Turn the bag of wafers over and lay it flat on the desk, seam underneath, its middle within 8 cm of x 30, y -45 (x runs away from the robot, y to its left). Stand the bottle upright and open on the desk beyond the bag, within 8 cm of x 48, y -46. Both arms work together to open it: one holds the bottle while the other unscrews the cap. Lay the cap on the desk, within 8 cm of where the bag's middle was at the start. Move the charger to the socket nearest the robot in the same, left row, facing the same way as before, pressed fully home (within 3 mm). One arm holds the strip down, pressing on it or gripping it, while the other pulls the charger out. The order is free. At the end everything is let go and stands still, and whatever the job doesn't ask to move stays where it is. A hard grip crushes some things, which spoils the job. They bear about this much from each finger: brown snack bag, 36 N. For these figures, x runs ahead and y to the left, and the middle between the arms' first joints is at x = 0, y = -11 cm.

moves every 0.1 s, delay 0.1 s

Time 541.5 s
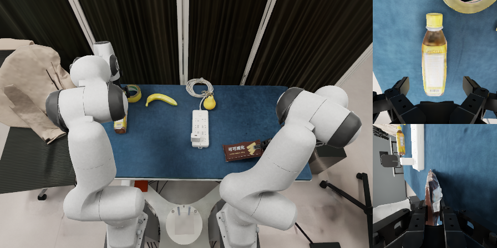C560 R590762364409542498542591501016e593634332 L410752422503594465600500509085e431635341

R499500498 L500501502
L500501502
L500501502
hold
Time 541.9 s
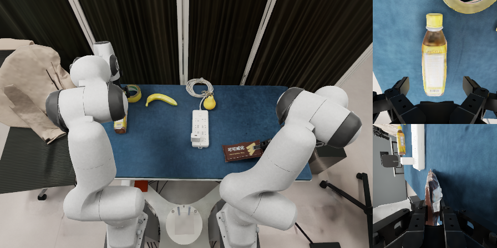C560 R589762363409542498542591500016e593634332 L410752423503594465600500509085e431635341

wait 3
R501504500500499499528 L499507498
R503507500500499499528 L499513496
R506513500500499499528 L499519493
R509518500500499499516 L499523492
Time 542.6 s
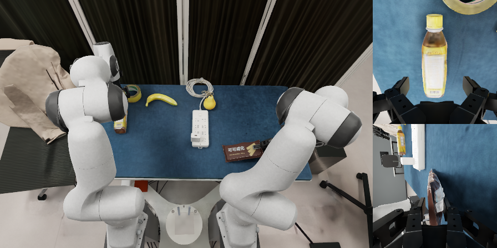C560 R589762363409542498542591500035e593634332 L410753422503594466600500509085e430635341

R515523500 L499525492
R521528500 L499526493
R531526500 L499526494
R541523500 L500527495
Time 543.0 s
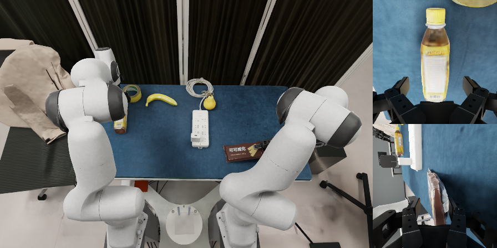C560 R591764363410543498543590500044e593635333 L409759419503594466600500510085e430636341

R546519501 L500527495
R548515501501498503500 L500528495
R546502504502498503500 L500527495
R541493506501498503500 L500525496
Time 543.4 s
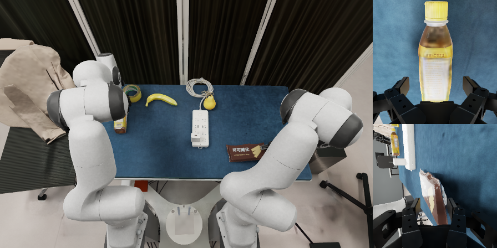C560 R602766364410545498545590499044e598639334 L410765417503594466600500509085e430637343

R533491506501498503500 L500521497
R526488506500498503500 L500518499
R520490506500498502500 L500515500
R517491505 L500513501
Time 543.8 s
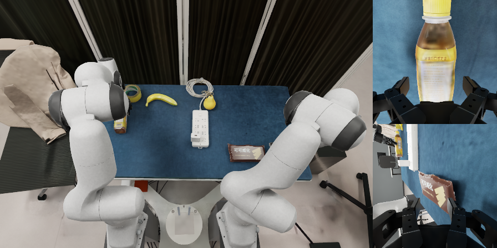C560 R611760366410544498544590501044e600640333 L410770415503594465600501509085e430638344

R515493503 L500512501
R513493502 L500511501
R512494501 L500511501
R511494501 L500511501
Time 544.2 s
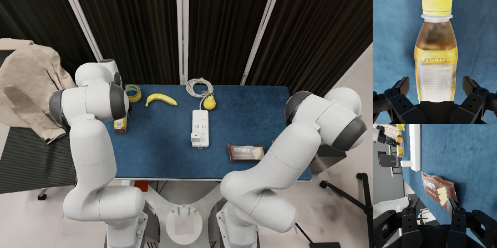C560 R613757367410544498544590501044e601640333 L410771415502594465600501509085e430638344

R511494501 L500511502
R510493501 L500511502
R510494501 L500511502
R508496500 L500510502
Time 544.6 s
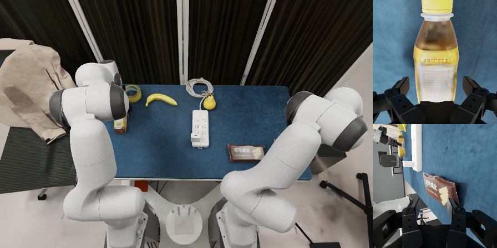C560 R615755368410543498543590501044e601640333 L410772414502594465600501509085e430639344

R507498499 L500509502
R506500499 L500508503
R505501498 L500507503
R505501498 L501507503
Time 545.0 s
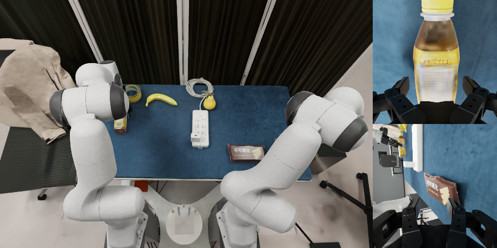C560 R615754368410543497543590501044e601640332 L410773414502594465600501509085e430639345

R505502499 L501505503
R504503500 L501503504
R502504501 L500500504
R500505502 L499499504
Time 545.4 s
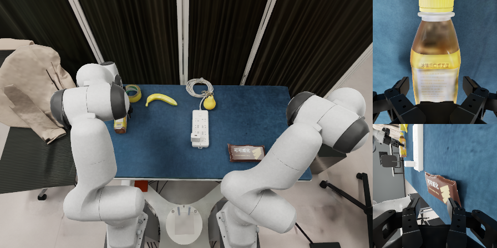C560 R617753367410543498543590501044e602640332 L410775414504594465600499509085e430640345

R499505502 L499498503
R499505501
R500504500
R501502500 L500499498
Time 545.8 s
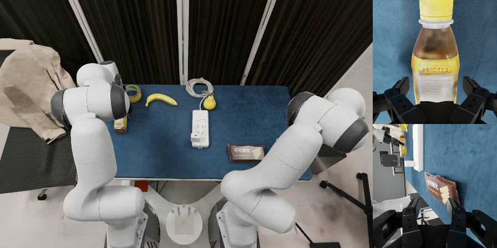C560 R616754368409542497542591501044e602641332 L410775415504594466600499509085e430640346

L500500497
L500499497
R501498500 L500499498
hold
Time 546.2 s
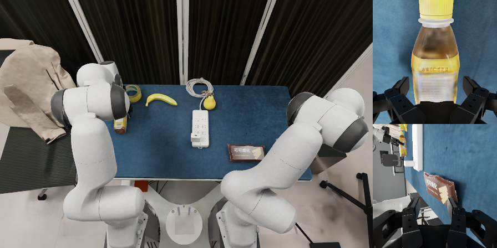C560 R617755368409542497542591501044e603641333 L410775415504594465600499509085e430640346

hold
hold
hold
L500499500500501501460
L500499500500501501460
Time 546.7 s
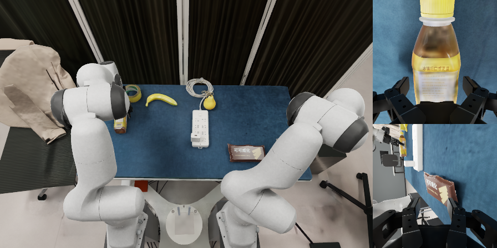C560 R617755368409542497542591501044e603641333 L410775415504594465600499509084e430640346

L500499500500501501460
L500500500500500501460
L500500500500500501460
L500500500500500501460
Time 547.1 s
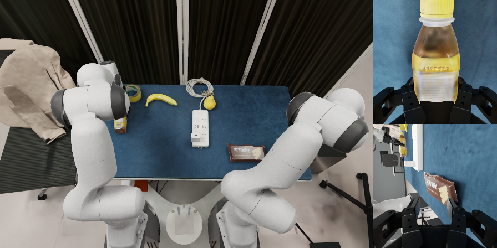C560 R617755368409542497542591501044e603641333 L410775415504594465600499509053e430640346

L500500500500500501460
L500500500500500500460
hold
hold
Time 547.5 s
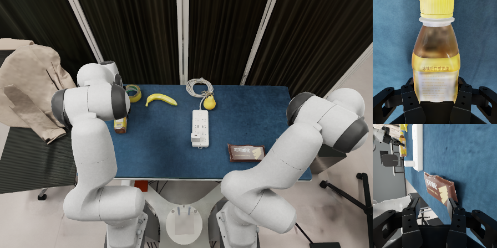C560 R617755368409542497542591501044e603641333 L410775415503594465600500509053e430640346

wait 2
R499496502499502499516 L502485498502502499490
R499493504497504497516 L504470496504504497490
R499490507496506495515 L506456494506505495490
R498491507497506495500 L506457493506504496490
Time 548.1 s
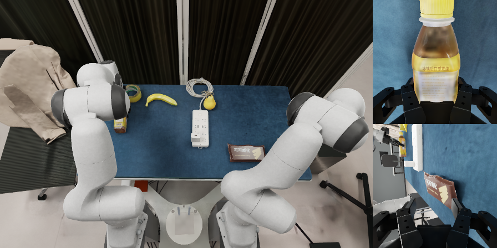C560 R617754368410543497543590500058e602641332 L410773415503594466600499507053e431639345

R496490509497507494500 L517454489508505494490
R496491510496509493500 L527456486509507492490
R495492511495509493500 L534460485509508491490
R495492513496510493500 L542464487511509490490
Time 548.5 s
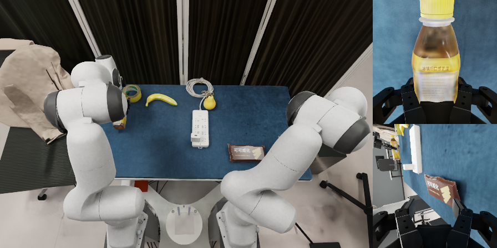C560 R618750369412547499547588494060e600637330 L414762416506596472600493500053e431632337

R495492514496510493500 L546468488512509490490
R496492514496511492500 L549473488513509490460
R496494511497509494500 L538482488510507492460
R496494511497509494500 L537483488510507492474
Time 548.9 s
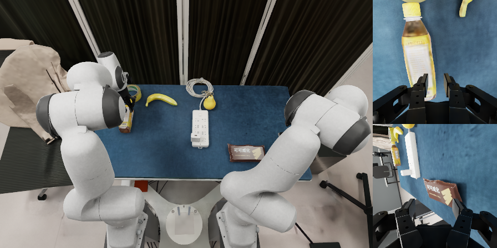C560 R618748371414552502551585488060e597634328 L426754416512597480599486491019e432626330

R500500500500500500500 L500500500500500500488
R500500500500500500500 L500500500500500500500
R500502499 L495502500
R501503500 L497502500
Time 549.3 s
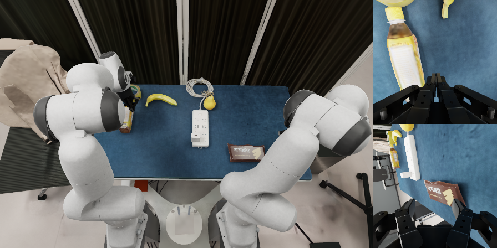C560 R618746372415553503552584486060e595632327 L430752415515597483598483488001e433624327

R500503500 L498502500
R500503500 L498502500
R500503500 L492504504497498503540
R500503500 L486506507494497506540
R500503500 L480508511492496509540
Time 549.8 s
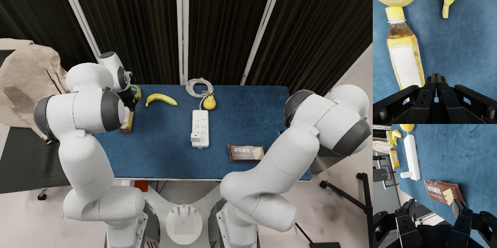C560 R618746372415553503552584486060e595632327 L430752415515597482598483489007e433625328

R500503500 L476510515491495510540
R500503500 L475511517490495511540
R500503500 L476511517490495511540
R500503500 L477512517491495511536
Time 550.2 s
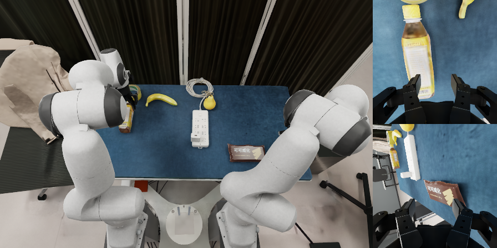C560 R618746372415553503553584486060e595632327 L423754418508596473599491495061e433629334

R500503500 L478513516491495511524
R500502500 L483521509493496509512
L487528502495498507500
L492534496497499505500
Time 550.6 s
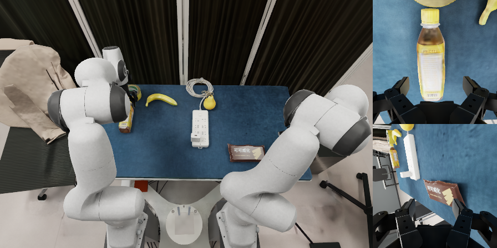C560 R617747371415553503552584486060e595632327 L419759421503594466600497500085e433635341

L494533492498500504500
R501500502 L495530494500500504500
R501500502 L495520496501500503500
R501500501 L496516495502500503500
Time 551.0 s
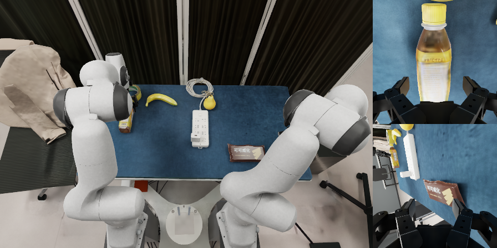C560 R617747371415553503552584486060e595632327 L418768419502593463600498500085e433639345

R502500501 L496513495502500503500
R502500501 L497512494502500503500
R501500501 L497512494501500503500
R501500502 L497513494501500503500
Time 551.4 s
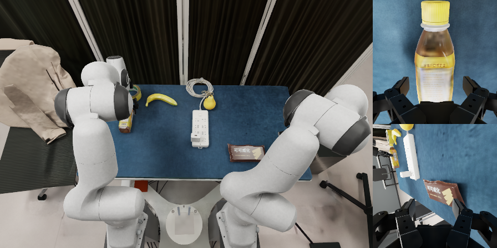C560 R617747371415553503552584486060e595632327 L418771418502593464600498500085e433640346

L497513495501500503500
L497513495502500503500
L497511495502500503500
L497508496
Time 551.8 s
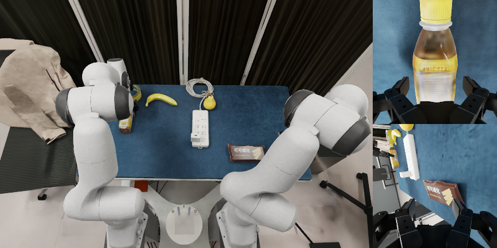C560 R618747372416553503553584487060e595632327 L418774417501593464600499500085e433641346

L497505497
L498503498
L498503498
L498503498
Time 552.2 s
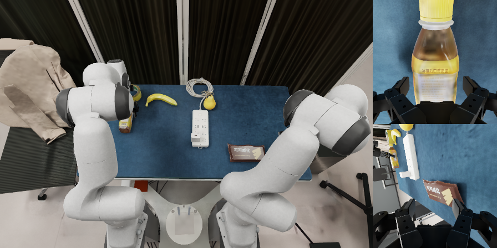C560 R618747371416553503553584487060e595632327 L418774416501593464600499500085e433641346

L497502497
L498501497
L499499498
L499498499
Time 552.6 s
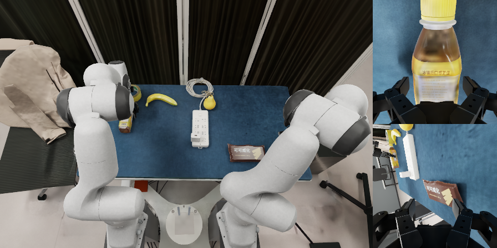C560 R618747371416553503553584486060e595632327 L417776416499594465600501500085e434641346

L500497500
L500497500
L500497500
L500497500
L500497500
L500497499
L500498499
